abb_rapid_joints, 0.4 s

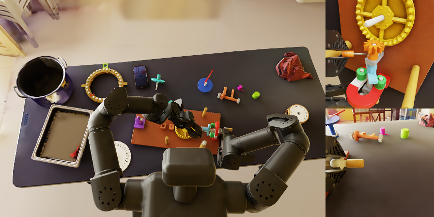R joints -84 -48 137 -130 97 -53 88, 359 -259 51, 80 -12 -59, -58 8 -81, 24. L joints -98 18 -128 -93 -169 21 27, 328 -110 94, -30 -51 -81, 21 -86 46, 12. Camera -47 52 1351, 39 2 -92, 1 -100 -2
T_ROB_R: MoveAbsJ [-84.0,-47.6,136.9,-130.2,97.0,-52.6,87.8], vmax, fine, tool0;
T_ROB_R: g_MoveTo 24.0;
T_ROB_L: MoveAbsJ [-97.9,17.5,-128.5,-92.7,-168.8,21.2,27.4], vmax, fine, tool0;
T_ROB_L: g_MoveTo 12.3;

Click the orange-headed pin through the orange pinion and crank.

T_ROB_R: g_MoveTo 0.0;
T_ROB_L: MoveAbsJ [-98.4,16.3,-129.7,-90.9,-168.5,22.3,26.7], vmax, fine, tool0;
T_ROB_L: g_MoveTo 0.0;
